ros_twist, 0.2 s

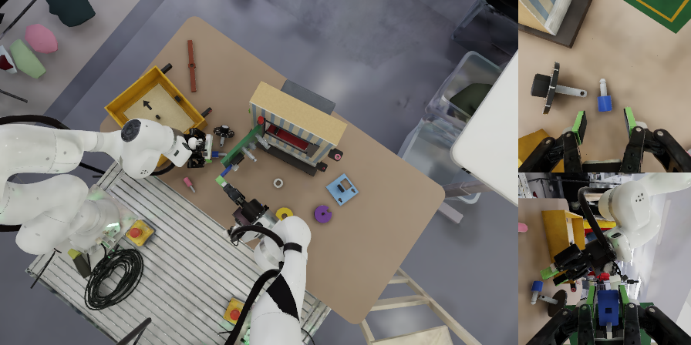R 384 63 188, 14 99 0, 1 0 100, 30. L 443 184 45, 29 -42 -86, -82 -57 0, 52. Camera 361 -111 1267, 11 8 -99, 59 -81 0

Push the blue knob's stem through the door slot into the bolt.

right_twist: {linear: {x: 0.025, y: -0.005, z: 0.000}, angular: {x: 0.00, y: 0.00, z: 0.00}}
right_gripper: {position: 0.000}
left_twist: {linear: {x: 0.000, y: 0.000, z: 0.000}, angular: {x: 0.00, y: 0.00, z: 0.00}}
left_gripper: {position: 0.052}
